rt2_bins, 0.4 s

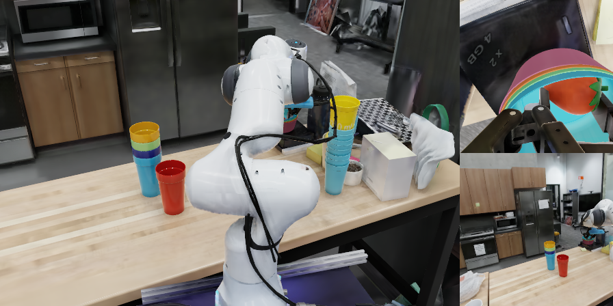R 753 -388 101, 30 -4 -95, 26 97 4, 43. Camera -673 245 867, 82 -25 -51, -29 -96 -1

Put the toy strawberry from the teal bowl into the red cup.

0 127 129 144 128 128 128 246
